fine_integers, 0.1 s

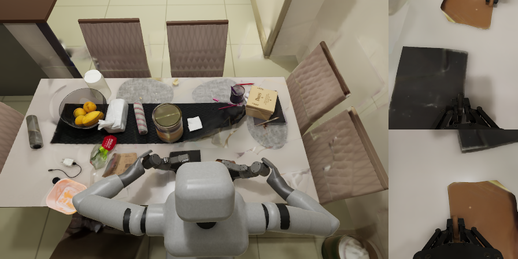R 267 -138 11, 11 61 -79, 98 -18 0, 9. L 316 82 15, 10 -62 -78, -99 -16 0, 11. Camera -87 35 1220, 48 -1 -88, -2 -100 0
26735,-13808,1051,-20204,-16866,-6975,926,31636,8200,1522,19956,-16983,7038,1070

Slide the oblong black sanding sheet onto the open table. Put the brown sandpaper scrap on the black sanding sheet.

26818,-13840,1488,-20217,-16889,-6951,0,31576,8689,1614,20085,-16989,6927,0
